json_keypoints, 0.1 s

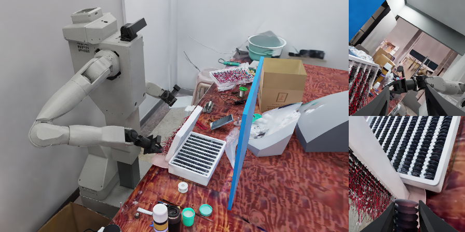R 356 -227 170, 62 48 -63, 25 -87 -42, 28. L 283 125 286, 40 -82 41, -79 -8 61, 42. Camera 882 -1456 1317, -28 78 -56, 94 34 0
{"right": {"points": [281.9, -284.1, 245.5, 349.8, -205.8, 180.5, 361.8, -247.7, 160.2]}, "left": {"points": [234.9, 223.3, 237.2, 258.3, 122.5, 305.5, 307.3, 127.3, 267.4]}}

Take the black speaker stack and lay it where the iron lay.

{"right": {"points": [291.6, -301.8, 215.0, 361.2, -253.7, 129.3, 364.1, -272.6, 123.4]}, "left": {"points": [234.2, 223.8, 236.6, 258.1, 123.0, 305.1, 307.9, 128.1, 265.6]}}
